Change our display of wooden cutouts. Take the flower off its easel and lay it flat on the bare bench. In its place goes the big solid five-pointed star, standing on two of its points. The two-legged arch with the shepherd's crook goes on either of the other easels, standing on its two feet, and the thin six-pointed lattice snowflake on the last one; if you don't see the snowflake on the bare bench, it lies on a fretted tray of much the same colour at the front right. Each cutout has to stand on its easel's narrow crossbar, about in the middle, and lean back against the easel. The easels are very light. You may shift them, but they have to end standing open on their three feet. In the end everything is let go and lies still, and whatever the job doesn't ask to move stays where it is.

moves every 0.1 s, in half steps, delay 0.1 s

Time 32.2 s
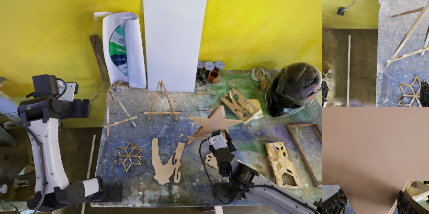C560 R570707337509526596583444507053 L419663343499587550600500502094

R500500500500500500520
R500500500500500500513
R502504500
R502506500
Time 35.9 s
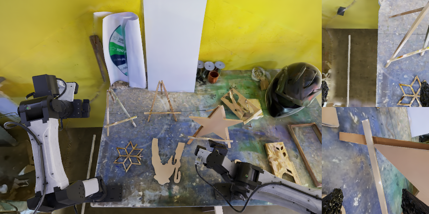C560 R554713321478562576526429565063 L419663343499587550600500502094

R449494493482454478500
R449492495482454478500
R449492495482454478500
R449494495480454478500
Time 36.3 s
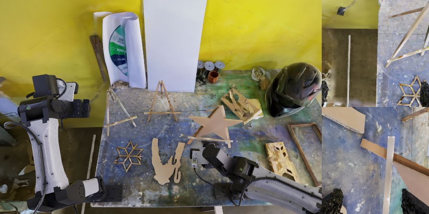C560 R548715320474573563501435576063 L419663343499587550600500502094

R453496494480454478500
R455498495480454478500
R457498494480454478500
R457498494479454476500
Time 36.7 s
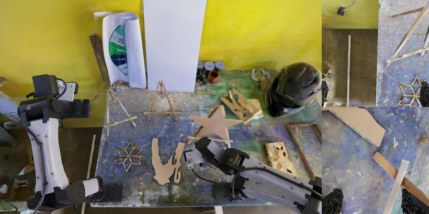C560 R542718320474583548475446580063 L419663343499587550600500502094

R457498494479454476500
R462500495479454476500
R466504494479456474500
R470504495479456474500
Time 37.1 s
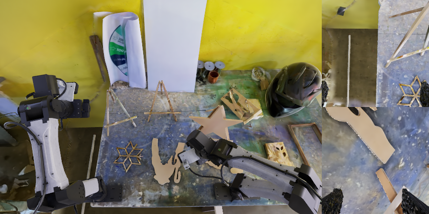C560 R536719320476591534451458577063 L419663343499587550600500502094

R470506495477456473500
R472506495477454473500
R476508494477452473500
R478508495477452475500
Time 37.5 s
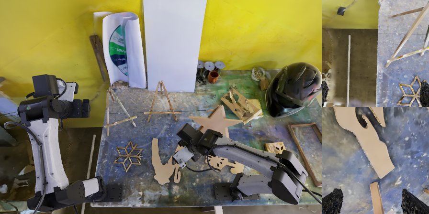C560 R530720321483596521431473567063 L419663343499587550600500502094

R483506496479454476500
R490504494483468484500
R498504492484474486500
R500506492483478484500
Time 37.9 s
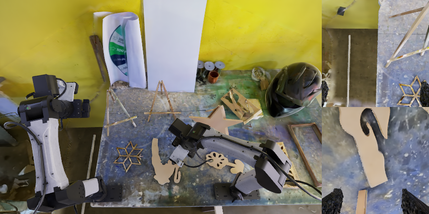C560 R526721322488599512417483553063 L419663343499587550600500502094

R497506495482478480500
R497508495480476480500
R499508494483480482500
R498506492484484486500
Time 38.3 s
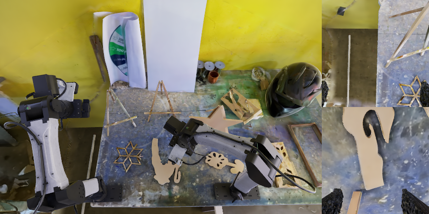C560 R524722323494600507411491544063 L419663343499587550600500502094

R499506494484488487500
R500504494487492489500
R504504491487496491500
R507502488489498490500
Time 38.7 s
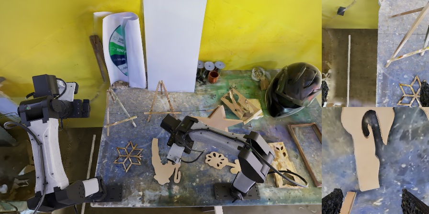C560 R522723324496600505408495539063 L419663343499587550600500502094

R507502488490498492500
R508502490490498492500
R508502490490498492500
R506502490490500494500
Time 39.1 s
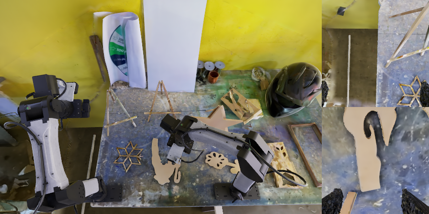C560 R522723323498600503408497538063 L419663343499587550600500502094

R506500492493500496500
R505500495
hold
hold
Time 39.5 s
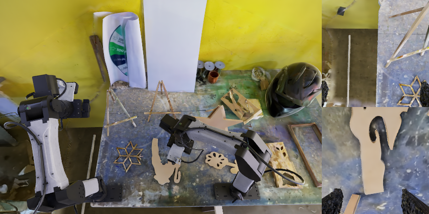C560 R523723322500600500407500538063 L419663343499587550600500502094

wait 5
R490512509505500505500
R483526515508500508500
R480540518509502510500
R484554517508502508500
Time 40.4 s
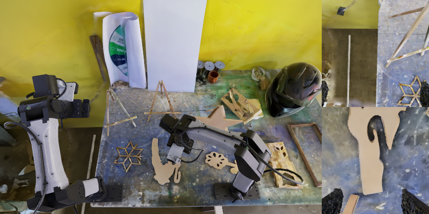C560 R522724323499600500408499538063 L419663343499587550600500502094

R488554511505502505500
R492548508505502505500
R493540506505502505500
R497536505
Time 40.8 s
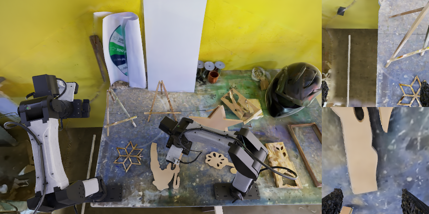C560 R522730323498600501408498538063 L419663343499587550600500502094

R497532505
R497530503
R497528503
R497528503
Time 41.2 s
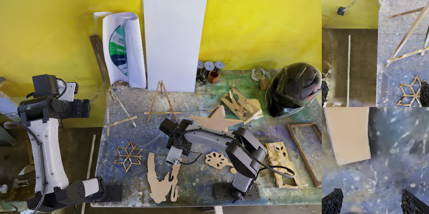C560 R522734323498600501408497538063 L419663343499587550600500502094

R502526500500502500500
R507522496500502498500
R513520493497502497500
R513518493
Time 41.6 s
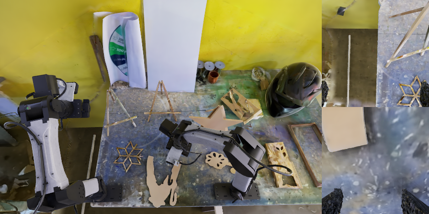C560 R522736323498600501408498538063 L419663343499587550600500502094

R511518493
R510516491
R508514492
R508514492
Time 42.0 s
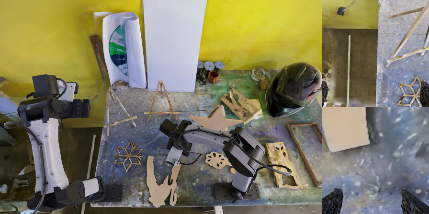C560 R522736323499600501408499538063 L419663343499587550600500502094

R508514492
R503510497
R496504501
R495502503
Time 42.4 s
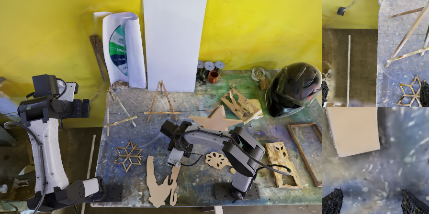C560 R524737322500600499408501538063 L419663343499587550600500502094

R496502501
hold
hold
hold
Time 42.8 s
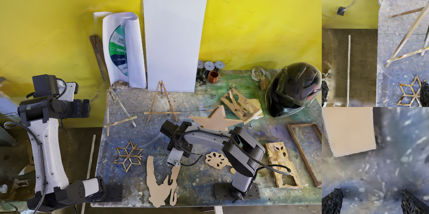C560 R523738323499600500408499538063 L419663343499587550600500502094

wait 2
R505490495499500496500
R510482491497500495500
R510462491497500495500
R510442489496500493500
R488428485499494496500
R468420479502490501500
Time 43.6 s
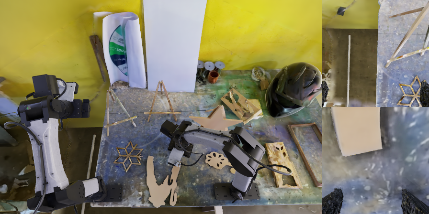C560 R524736322502600498408502538063 L419663343499587550600500502094

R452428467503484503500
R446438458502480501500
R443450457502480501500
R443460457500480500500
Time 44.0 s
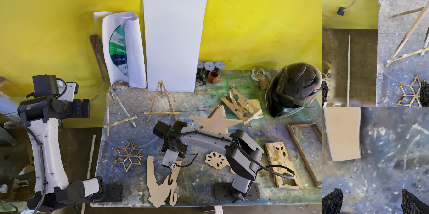C560 R515728318498600500405498530063 L419663343499587550600500502094

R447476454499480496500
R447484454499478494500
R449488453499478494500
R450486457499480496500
